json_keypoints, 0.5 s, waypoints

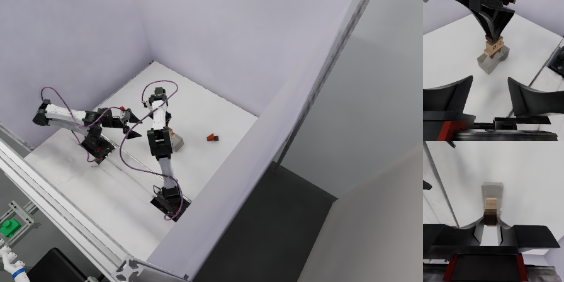R 273 -11 166, -2 32 -95, 100 1 -2, 29. L 180 89 156, 65 -71 -26, -73 -68 1, 90. Camera -210 -711 1301, 42 31 -85, 59 -81 0
{"right": {"points": [275.9, -49.9, 280.0, 248.8, -11.8, 166.7, 298.2, -11.2, 165.9]}, "left": {"points": [101.5, 173.8, 188.2, 139.4, 51.3, 156.9, 220.2, 125.9, 155.9]}}

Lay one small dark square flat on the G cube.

{"right": {"points": [276.5, -48.1, 275.0, 253.1, -9.2, 161.9, 296.3, -8.7, 161.3]}, "left": {"points": [100.9, 173.2, 188.1, 138.4, 50.5, 156.5, 219.9, 125.5, 156.0]}}
